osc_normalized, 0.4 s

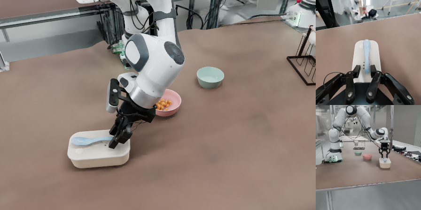R 556 -272 90, -14 -50 -86, -96 28 0, 35. Camera 1192 -369 791, -69 28 -66, 37 93 0

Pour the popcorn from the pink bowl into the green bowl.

[-0.101, 0.352, 0.154, -0.021, 0.076, 0.218, -0.09]
